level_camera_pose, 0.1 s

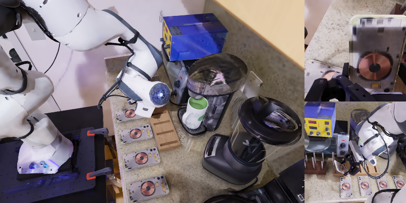R -58 643 614, -25 70 67, 87 -15 48, 76. Camera 749, 0 75 66, 100 0 0
R486661404475570567587485548076

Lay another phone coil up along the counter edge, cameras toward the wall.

R477665404479588544567480571035
